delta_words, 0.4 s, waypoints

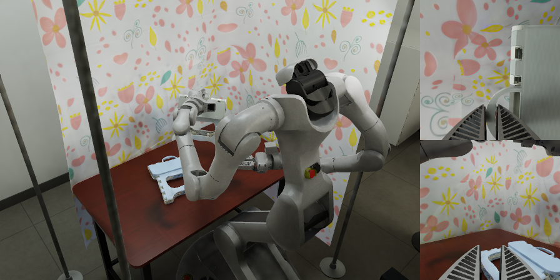R 90 1008 1296, -100 3 -2, -2 0 100, 26. L -35 810 1581, 18 18 97, -4 98 -18, 14. Camera 1175, 0 56 83, 100 0 0

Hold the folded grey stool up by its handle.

R open 1 L left 49 up 36 near 83 tipnear 2 ccw 9 close 14
